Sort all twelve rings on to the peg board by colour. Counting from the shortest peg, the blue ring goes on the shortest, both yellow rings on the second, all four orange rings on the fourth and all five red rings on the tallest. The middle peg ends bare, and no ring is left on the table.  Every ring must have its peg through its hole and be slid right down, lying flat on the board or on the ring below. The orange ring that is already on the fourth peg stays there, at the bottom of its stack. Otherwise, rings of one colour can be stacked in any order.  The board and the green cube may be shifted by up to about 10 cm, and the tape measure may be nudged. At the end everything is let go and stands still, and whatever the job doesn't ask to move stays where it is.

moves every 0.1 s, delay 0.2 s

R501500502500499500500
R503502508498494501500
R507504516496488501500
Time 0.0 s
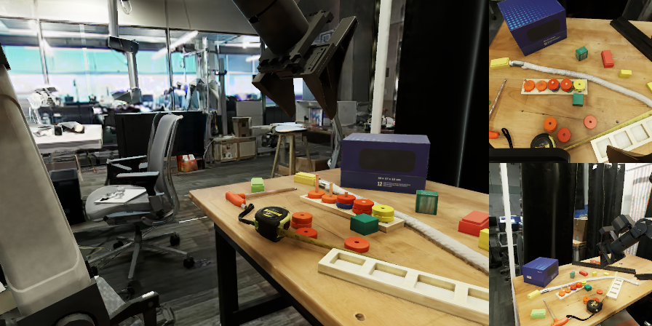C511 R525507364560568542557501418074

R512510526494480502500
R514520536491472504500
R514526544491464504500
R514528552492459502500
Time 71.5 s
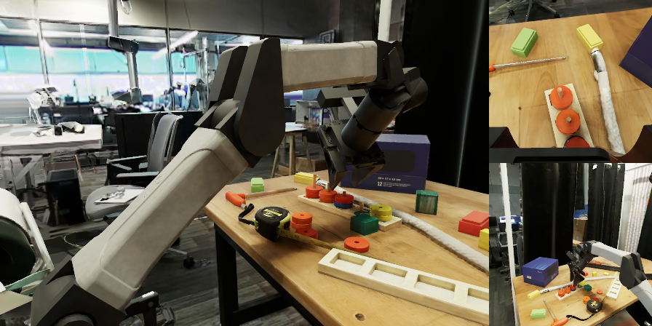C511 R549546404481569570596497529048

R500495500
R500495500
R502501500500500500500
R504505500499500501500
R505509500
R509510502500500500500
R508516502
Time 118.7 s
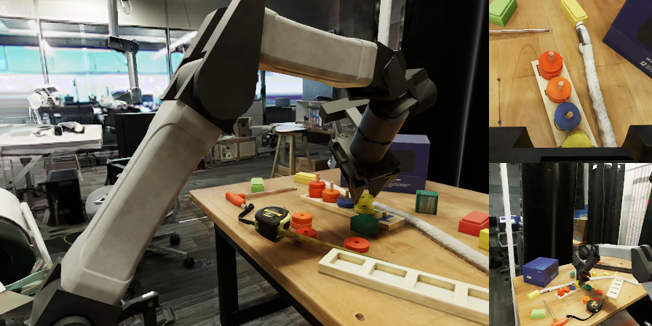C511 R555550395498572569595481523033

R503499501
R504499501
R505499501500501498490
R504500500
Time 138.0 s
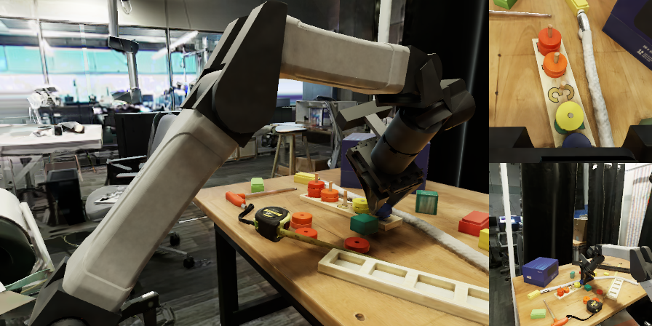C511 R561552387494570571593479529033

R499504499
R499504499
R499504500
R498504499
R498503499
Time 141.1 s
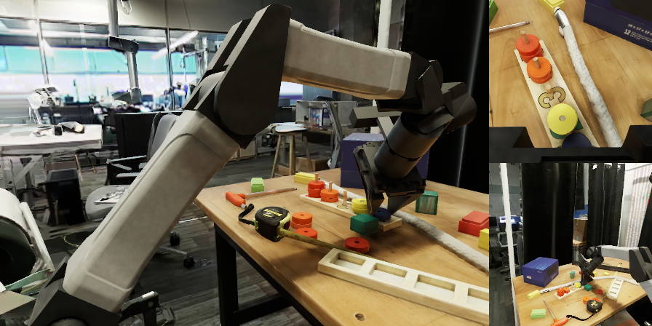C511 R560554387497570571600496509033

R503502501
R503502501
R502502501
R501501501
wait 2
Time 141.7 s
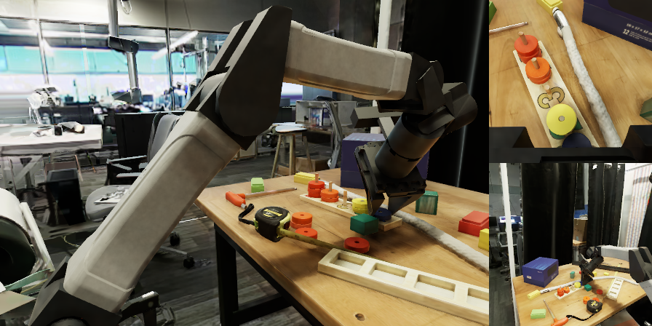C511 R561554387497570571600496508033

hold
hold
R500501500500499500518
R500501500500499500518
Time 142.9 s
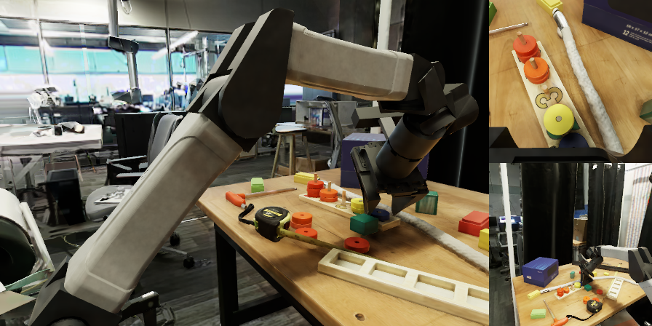C511 R561554388496570572600496509049

R500479499501500495500
R499469499502500493500
R499464499503500492500
R499458498503501491500
R494456499501504492500
R488456501500508493500
R481462502497515497500
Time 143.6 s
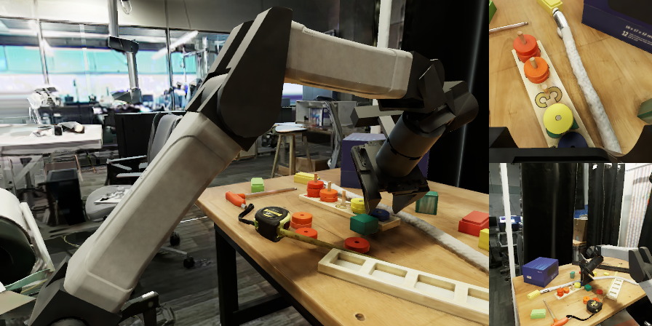C511 R562552387498570571599493509049

R473469506495519500500
R469475507494523503500
R470478504494525504500
R473479500496528503500
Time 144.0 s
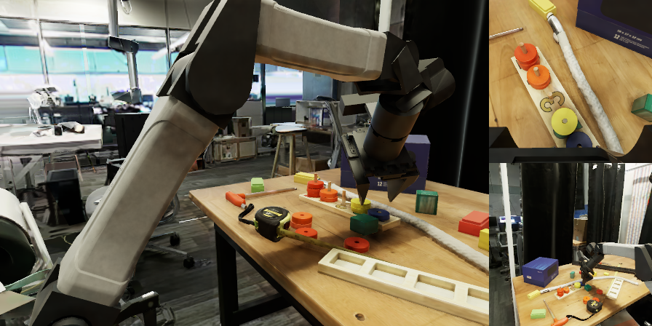C511 R556548389509575566600491496049

R474479498497529502500
R473479498499530501500
R474479499501530500500
R474479498503530499500
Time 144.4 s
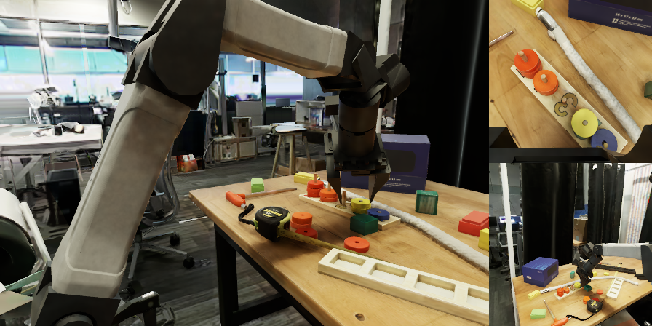C511 R548548389521580556596493473049

R475480497504531499500
R475481497506531499500
R476482498507530498500
R476483497509530497500
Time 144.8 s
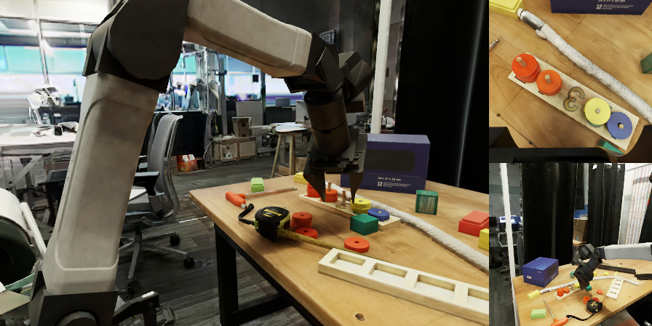C511 R541548390535581548586493450049

R477483497510530497500
R478484496512529496500
R481484496513528496500
R485484496511522497500
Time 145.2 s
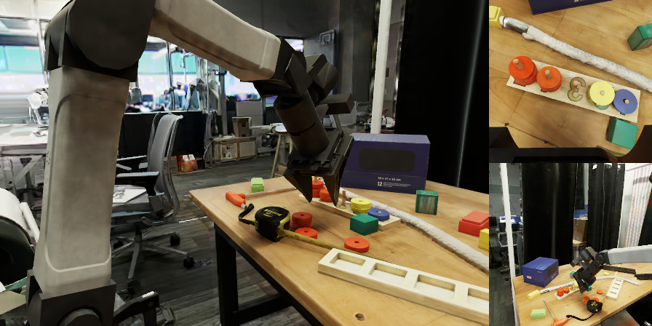C511 R534548389548578540570493429049

R488484497511519497500
R489485499511517496500
R487486499512516496500
R488485499511513496500
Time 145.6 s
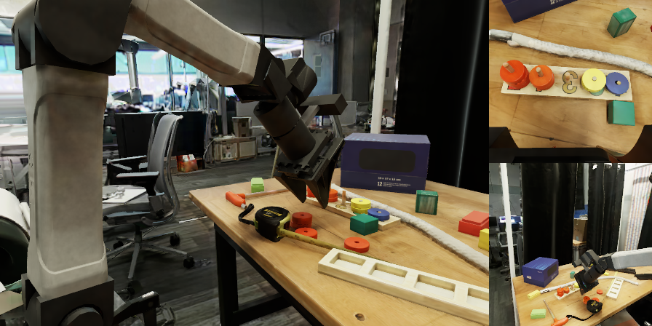C511 R531549388557575533555495417049

R489486499510512497500
R490487500510511497500
R490489501510510497500
R492488501509508498500
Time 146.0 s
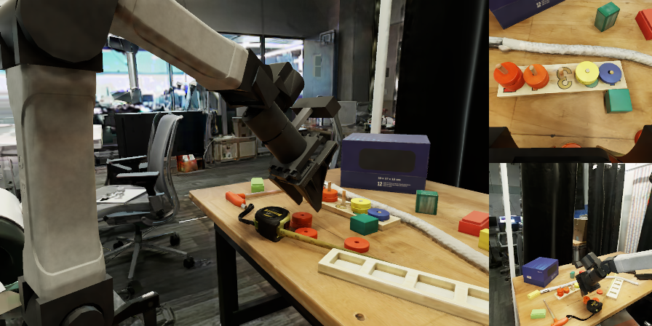C511 R529550388562573530546497411049

R494486501508505498500
R495483502508503497500
R495484502507502497500
R495484502507502498500
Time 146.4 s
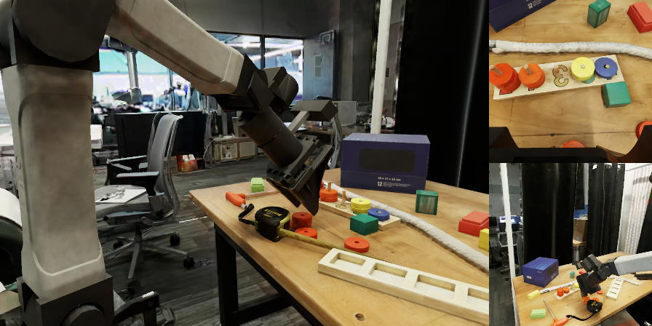C511 R528551387564572527541499409049

R494484502507501498500
R495485502506501498500
R497491502504500499500
R498498502
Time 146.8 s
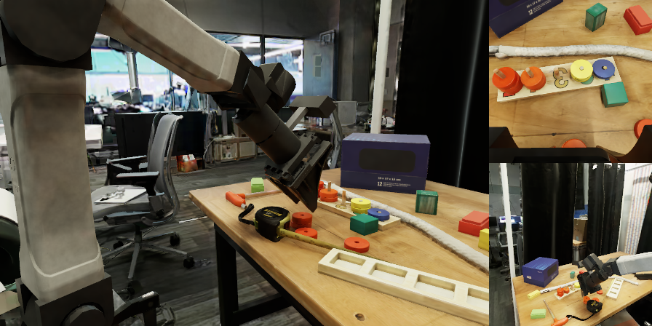C511 R527547387566569530540502408049

R499502500
R499503500
R499502501
hold
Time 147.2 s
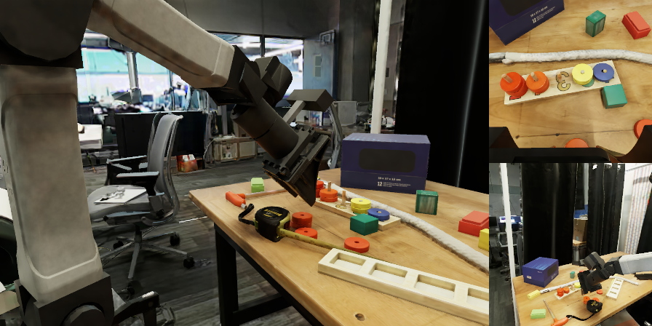C511 R527546388566569530539503408049

hold
hold
R499507500498500501500
R498512499497500502500
R498516498496500503500
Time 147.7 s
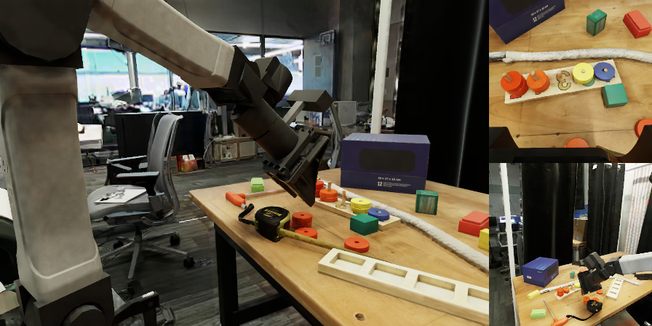C511 R527547388565569531540503408049

R499516498496500503500
R500517499496500503500
R500518499496500503500
R500519499496500503500
R500519499496500503500
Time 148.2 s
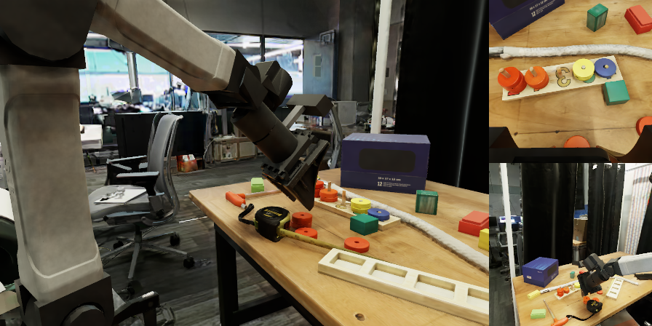C511 R526549387564571530540502408049

R500519499496500503500
R500516499496500503500
R500513499497500503500
R500510500497500502500
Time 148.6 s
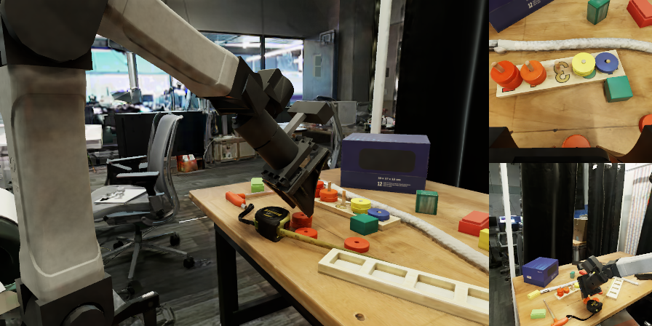C511 R526552387563572528540501408049

R501509500497500502500
R501509499497500502500
R501508500
R501505500
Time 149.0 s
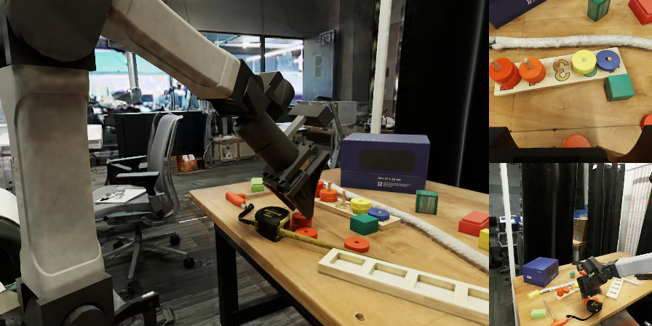C511 R526554387562573528540501408049

hold
R502498500
R502497501
R502497501
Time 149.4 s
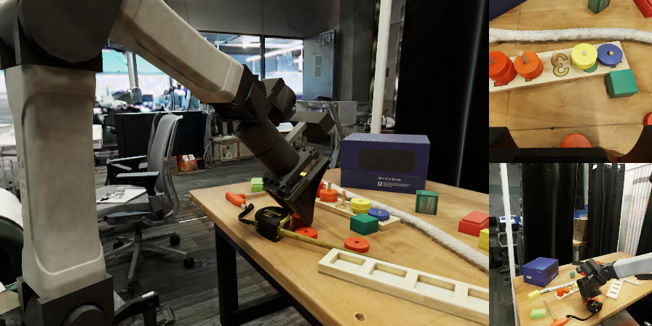C511 R526556387561575526540500408049

R502496502
R502496501
R502496501
R502497501
R502498501
R501498500
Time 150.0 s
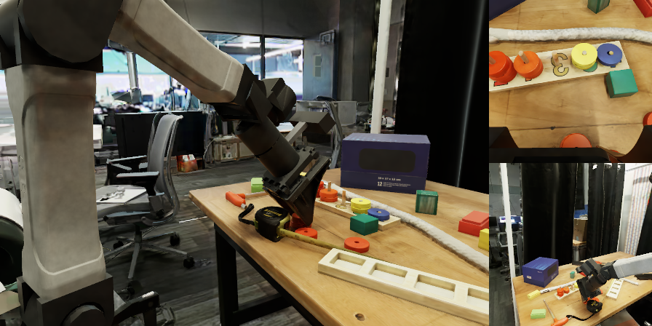C511 R526555387561575526540500408049

hold
hold
hold
R501499500500500499470
R501499500500500499470
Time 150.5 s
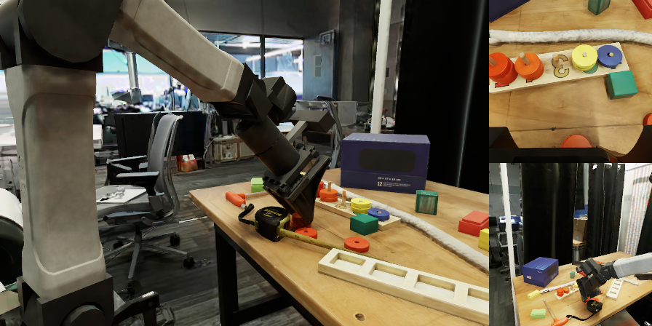C511 R526555387561574526540500408049

R501498500501500499483
R501498500501501499487
R501493500502501498487
R501488500503501497487
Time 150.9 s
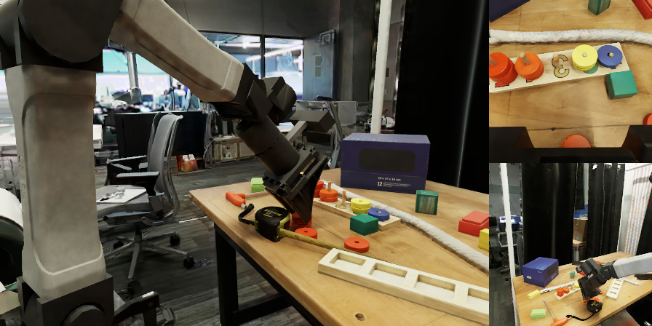C511 R526555387561574526540499408033

R503480504503497497490
R505472507502492496490
R508467512500485496490
R508469515498480498490
R508477514496477499490
R509486513494475500490
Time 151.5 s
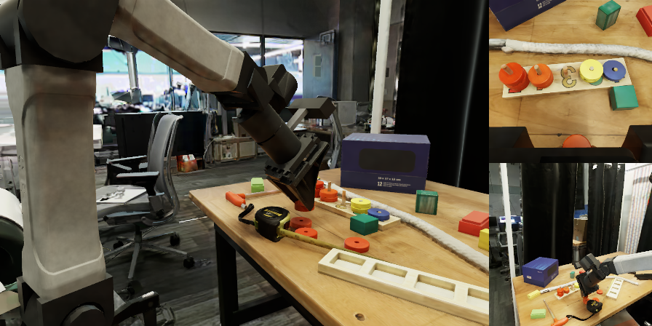C511 R528546391561572533550498413033

R507496511492474501490
R507498512491473502490
R507496512493473501490
R509494513494473500490
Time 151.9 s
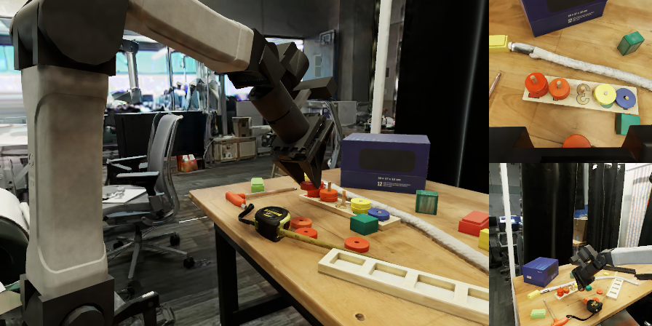C511 R531541394552575541568492427033

R508495512495472499490
R509497513496472499490
R508499512496472499490
R508499512497472499490
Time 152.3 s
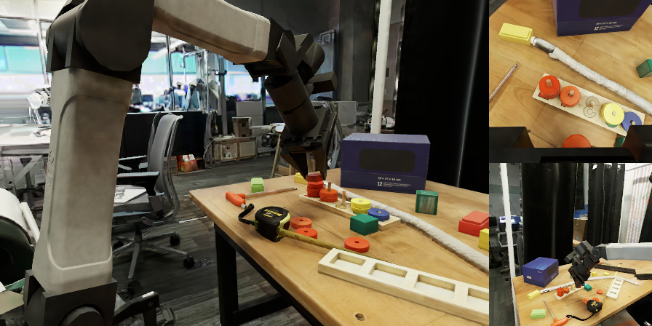C511 R535538398542577549584487448033

R508499513498472499490
R508499513499472498490
R509500513500472498490
R508501513501472498490
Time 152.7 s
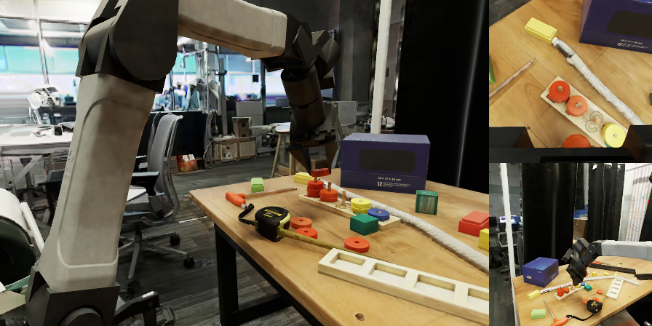C511 R538537402529578555595485472033

R508501513502472497490
R508502513503472497490
R507503513504472497490
R508504513505473497490
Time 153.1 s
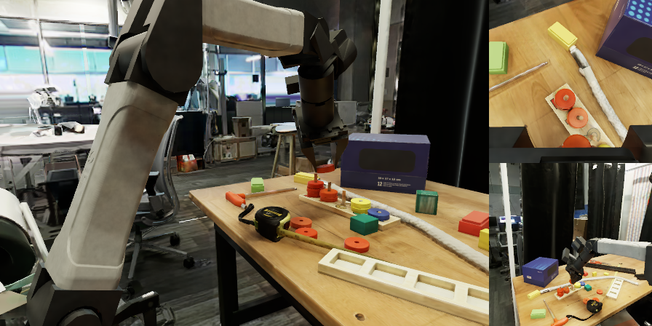C511 R540536405515578561598482498033

R507507513506473497490
R506509512506475498490
R504509510506480499490
R502510507505486500490
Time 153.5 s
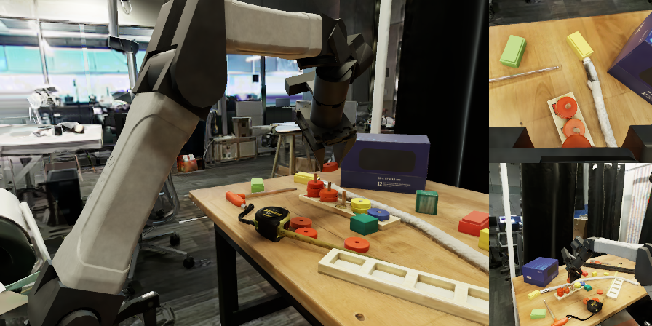C511 R543537409501575566595479522033

R500510505503490501490
R500510503502492502490
R501512502501494502490
R502513501501495503490
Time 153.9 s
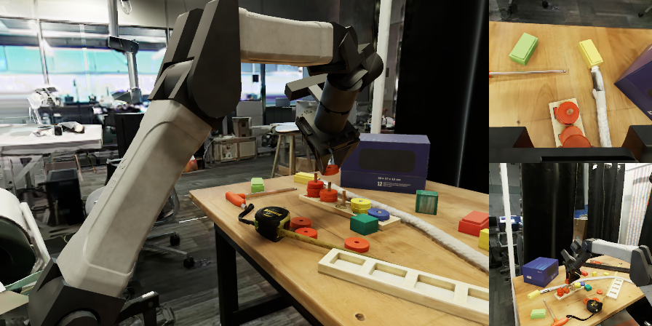C511 R543539411494573568591477533033

R501511499501497503490
R501508499501498503490
R501506498
R501506498
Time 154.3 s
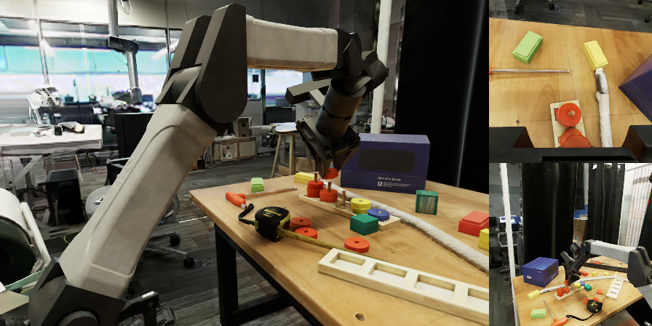C511 R544541412491572569590477537033

R501506498
R501507498
R501506498
R500504499
